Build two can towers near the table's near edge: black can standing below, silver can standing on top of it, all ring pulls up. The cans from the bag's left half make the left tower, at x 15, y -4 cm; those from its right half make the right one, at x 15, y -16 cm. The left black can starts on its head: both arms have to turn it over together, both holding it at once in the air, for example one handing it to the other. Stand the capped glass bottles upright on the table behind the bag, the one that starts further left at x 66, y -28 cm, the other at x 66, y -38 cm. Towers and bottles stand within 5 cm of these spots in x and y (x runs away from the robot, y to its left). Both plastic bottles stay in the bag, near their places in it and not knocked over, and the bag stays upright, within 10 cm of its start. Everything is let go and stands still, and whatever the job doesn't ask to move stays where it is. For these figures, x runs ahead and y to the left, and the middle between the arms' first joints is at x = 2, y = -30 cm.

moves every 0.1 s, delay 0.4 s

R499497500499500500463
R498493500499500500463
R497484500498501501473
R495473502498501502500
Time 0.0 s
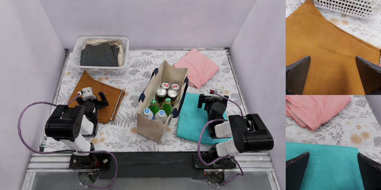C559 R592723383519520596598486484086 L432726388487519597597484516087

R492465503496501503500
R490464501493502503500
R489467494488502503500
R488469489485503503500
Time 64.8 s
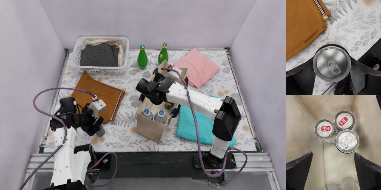C559 R528696377538557573585510448074 L443712339543579543569501427057

R507499497499500495500 L505502499499501496490
R503499499 L506500499499501496490
L506500499498501496490
L506499498498501496490
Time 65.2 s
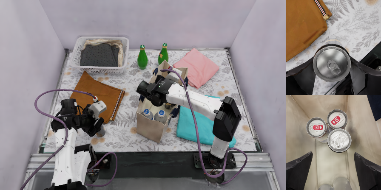C559 R531697375541556572586503448074 L443715339543579544569502427057

R498500501 L505499498498501496490
R497500501 L505500498498501496490
R498500501 L506500498498501496490
R498500501 L506499498498501497490
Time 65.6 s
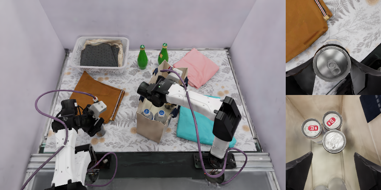C559 R533697374544555571586498448074 L443715339543579544569503427057

R498500501 L504499497498501497490
R498500501 L503499497
R498500501 L502499497
R498500501 L501499497
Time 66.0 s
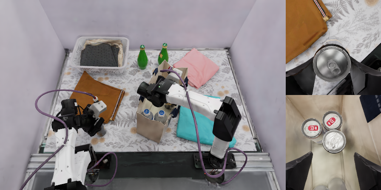C559 R533697374544555571586498448074 L443715340544578544568502427057

R498500501 L501499498
R498500501 L500499498
R498500501 L500499498
R498500501 L500499498
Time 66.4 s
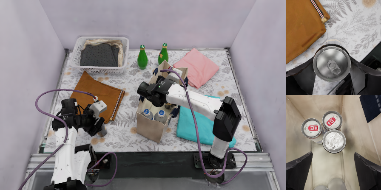C559 R533697374544555571586498448074 L444715340546578543568500427057

R498500501
hold
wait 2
R500502500
R500502500
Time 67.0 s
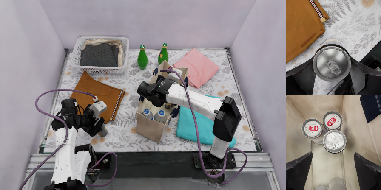C559 R533696374544555571586498448074 L444715339547578542568499426057

R500502500
R500502500
R500502500 L499500502
R501510501499500500491 L499499502501500501524
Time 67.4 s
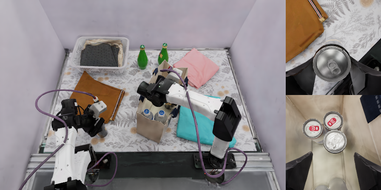C559 R533696374544555571586499448074 L444715339547578541567498426057

R501517502499500500491 L499499502501500501524
R502525502499500500494 L497487500501500501523
R504532502 L496476498
R505530504 L495465497500499500500
R504526506 L496461497
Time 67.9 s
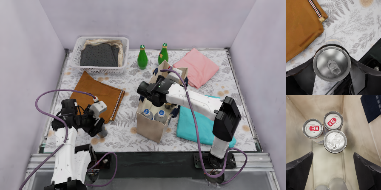C559 R532696374543555571586499449069 L444715339547578542567499426067

R504522507 L497465494497500498500
R506519509 L497466500498498496500
R510517511 L497468505499496495500
R512516512 L498466510501494494500
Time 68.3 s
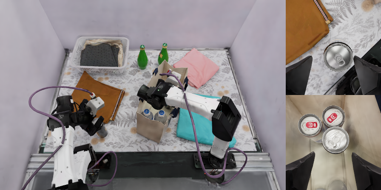C559 R533703374543555572586498449065 L443705340545576547569503428080

R511514509 L500478508500496494500
R511512509 L499479513501493493500
R513510509 L499479518502491492500
R514510511 L497471525504489491500
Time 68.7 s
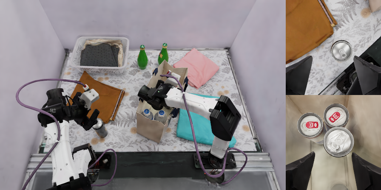C559 R532707376542555572586500450065 L441693342545574550572503430080

R513509509 L497478522504491493500
R510508506 L496477527506490493500
R507507502 L495476531508489493500
R506507501 L494470536510488493500
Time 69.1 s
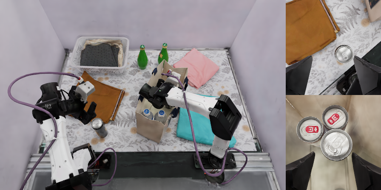C559 R534708379542554573587499450066 L441683346546569556576502435080

R506507500 L493467540512487493500
R506507501 L494469539511487493500
R506507500 L495473536511488494500
R506505498 L494476532510489496500
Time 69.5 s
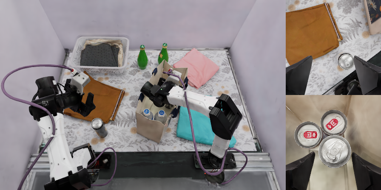C559 R535709381543554572586498450066 L440675352544563564582500443080

R504504497 L492484525507491498500
R503502496 L491486522507491500500
R502501497 L491488521506492500500
R502501497 L492489520506492501500
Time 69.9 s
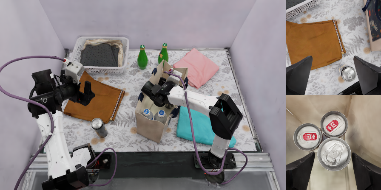C559 R536710382543554572586500449066 L440667361542553573587497452080

R501501498 L491489520505493501500
L491489518505493502500
L491490518505493502500
L492491517505493502500
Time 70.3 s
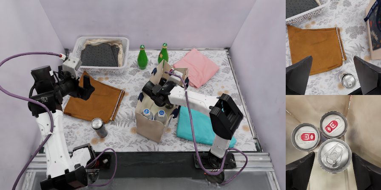C559 R536710382543555572586500449066 L439663365540548578590496456080

L492492517505494502500
L492493515505495502500
L492494512505495503500
L493495510504496503500
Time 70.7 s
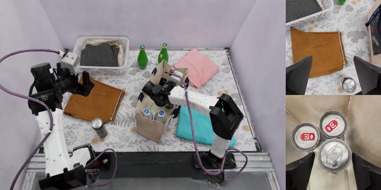C559 R536710381543555572586500449066 L439661368538546580591496459080

L493497509503496503500
L494497509503497503500
L494497509503497503500
L495497508503497503500
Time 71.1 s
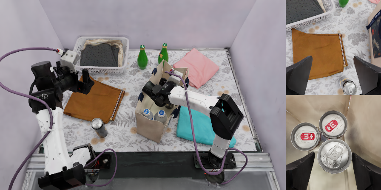C559 R536710381543556571586499449066 L438660370537545581592495461080

L496499506502498502500
L497500504
L498502502
L499503500
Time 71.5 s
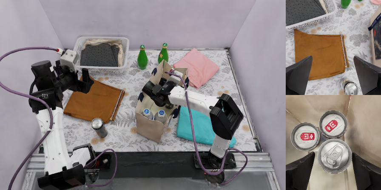C559 R536710381543556571586499449066 L438660371535545582593496462080

L500503499
L500503499
R497499502 L500503499
R496498504503500502500 L500503499
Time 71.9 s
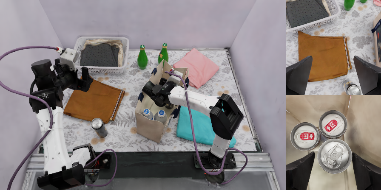C559 R536710381543556571586499449066 L437659372533543584593499464080

R496498504503500502500 L501503499
R497498504 L501503499
R497498504 L501503499
R497498503 L501502499
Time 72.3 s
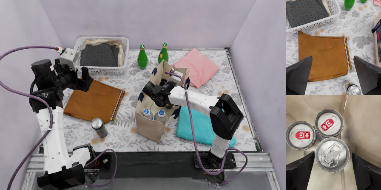C559 R538711380544556570586496449066 L437659372533543584593499464080

R498498503 L501502499
R499498502
R500498502
hold
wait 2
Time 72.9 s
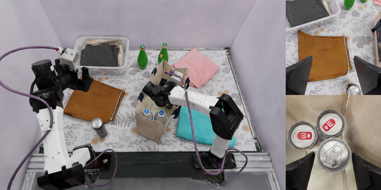C559 R537711381543556571586498449066 L437659372533544584593499464080

R501499500500500499460
R501499500500500499460
R500499500500500500460
R500499500500500500460
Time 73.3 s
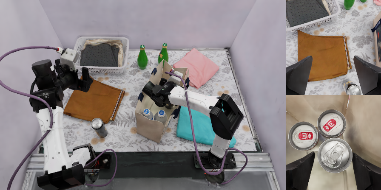C559 R537711381543556571586499449066 L437659372533544584593499464080

R500499500500500500460
R499490499
R499480498
R497460496
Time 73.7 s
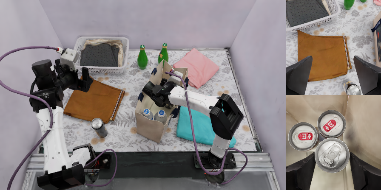C559 R537711381543555571586498449057 L437659372533544584593499464080

R495440495
R492427495
R494426491
R493429489500496499490
R492431489500493498490
